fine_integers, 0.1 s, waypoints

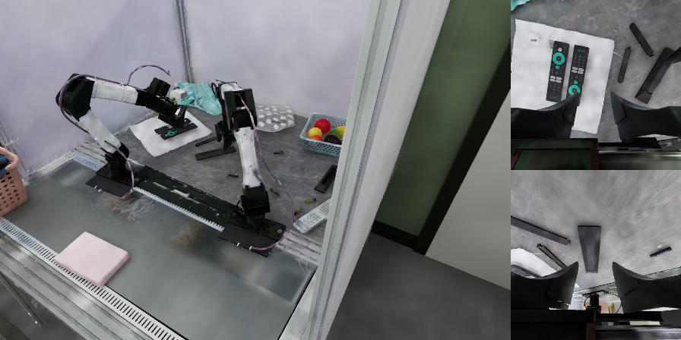R 322 4 57, 2 -1 -100, -67 -74 0, 69. L 310 231 98, 69 -16 -70, -25 -97 -2, 70. Camera -712 -644 902, 70 33 -64, 43 -90 0
32184,442,5739,29229,-11349,319,6902,30950,23124,9774,28054,-3703,11773,6951

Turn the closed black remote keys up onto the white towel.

32043,2683,5908,29329,-11551,-23,6964,32136,24079,10396,27268,-3157,13043,6966
